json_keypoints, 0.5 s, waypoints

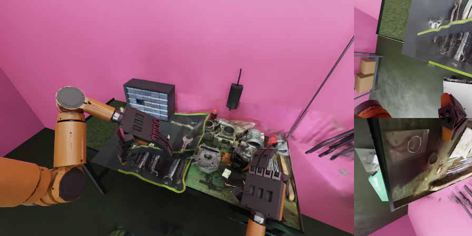R 427 -378 63, 30 -63 -71, -31 64 -70, 150, tips -95 -47 167, -184 -206 114, -159 -230 112, -37 -90 43, -19 -109 35. L 483 168 182, -16 44 -88, 64 -64 -43, 151, tips -95 46 167, -183 207 115, -159 231 111, -36 90 43, -18 109 35. Base. Camera 92 1 698, 77 0 -64, 0 -100 -1
{"right": {"points": [391.0, -302.4, 148.4, 453.2, -433.1, 122.3, 401.1, -323.5, 3.2], "thumb": [-95.4, -47.0, 166.6], "index": [-183.7, -205.9, 113.9], "middle": [-159.4, -229.8, 111.6], "ring": [-37.1, -90.3, 42.8], "little": [-18.9, -109.1, 34.8]}, "left": {"points": [501.6, 115.0, 288.0, 537.2, 113.1, 145.0, 428.1, 222.3, 218.7], "thumb": [-94.6, 45.6, 167.1], "index": [-182.9, 207.4, 115.4], "middle": [-159.2, 231.4, 111.3], "ring": [-36.5, 90.3, 43.3], "little": [-18.2, 109.0, 35.3]}, "base": [0.0, 0.0, 0.000]}

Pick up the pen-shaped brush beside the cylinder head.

{"right": {"points": [394.2, -306.6, 144.9, 456.7, -436.6, 116.4, 405.7, -324.5, -0.6], "thumb": [-92.6, -50.7, 164.6], "index": [-182.9, -205.3, 114.7], "middle": [-158.5, -229.0, 112.8], "ring": [-37.2, -90.4, 43.0], "little": [-18.5, -109.0, 36.1]}, "left": {"thumb": [-94.4, 46.0, 166.9], "index": [-183.2, 207.6, 115.1], "middle": [-159.4, 231.5, 111.0], "ring": [-36.4, 90.2, 43.4], "little": [-18.2, 109.1, 35.2]}}
